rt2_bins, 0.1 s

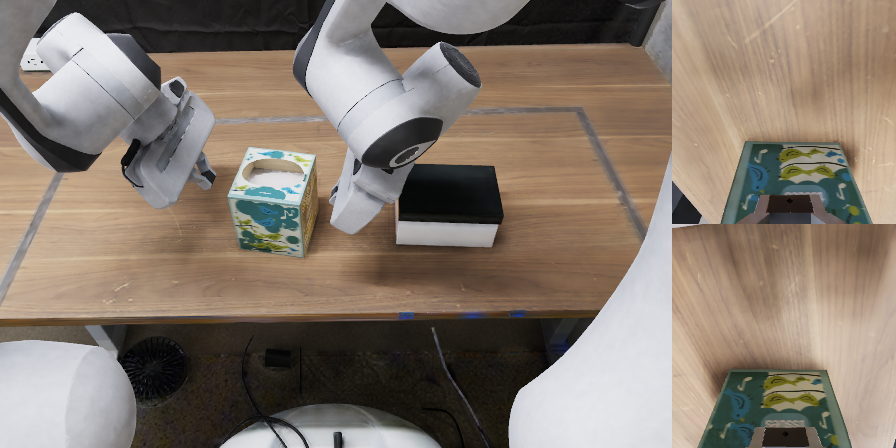R 441 -21 108, 10 52 -85, -98 19 0, 0. L 483 185 111, -10 -52 -85, 98 -18 0, 0. Camera -127 -16 695, 66 0 -76, -2 -100 -2

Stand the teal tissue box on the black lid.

0 130 133 128 128 128 128 255 129 122 128 128 129 126 255
